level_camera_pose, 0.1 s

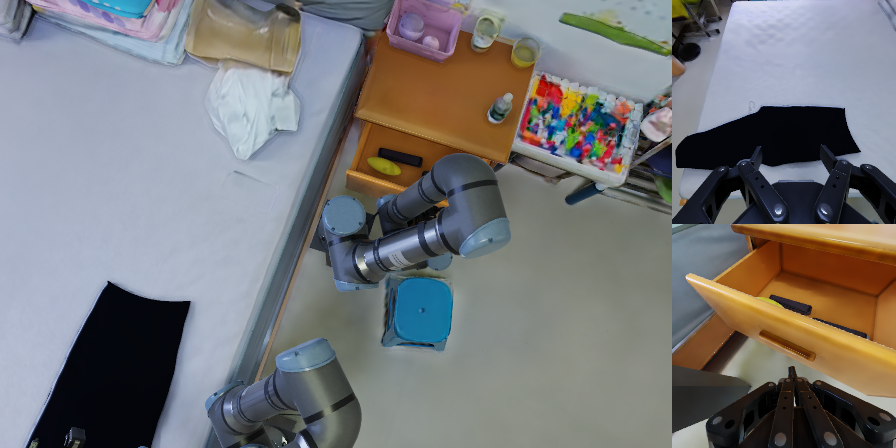R 258 1815 432, -9 82 56, 99 0 17, 0. L -587 1302 -217, -45 88 16, 34 0 94, 88. Camera 1718, 0 98 22, 100 0 0
R564954358491582556599500517000 L353826196455588516534500594088

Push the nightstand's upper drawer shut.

R564960362492582557599500515000
